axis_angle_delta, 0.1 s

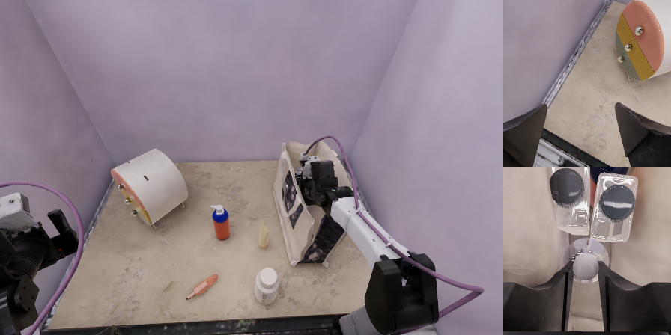R 413 -250 172, 72 10 -69, 11 -99 -3, 30. L 190 409 329, 80 43 -43, 47 -88 0, 87. Camera -86 -33 839, 70 -5 -71, -5 -100 2

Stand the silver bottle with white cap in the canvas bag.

right position: -0.4 0.0 -0.4; rotation: -0.05 1.00 0.06 1.5; gripper: 0.0
left position: 0.0 0.0 0.0; rotation: -0.94 -0.27 -0.20 0.1
